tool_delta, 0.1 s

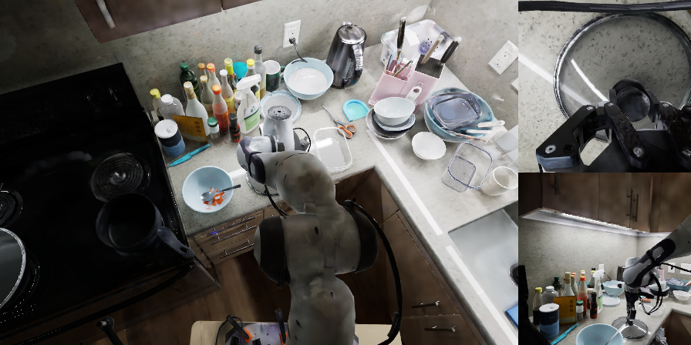R 45 1021 534, -2 100 -3, -46 -3 -89, 34. Camera 1211, 0 89 46, 100 0 0

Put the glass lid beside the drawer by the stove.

R497491503503501497466
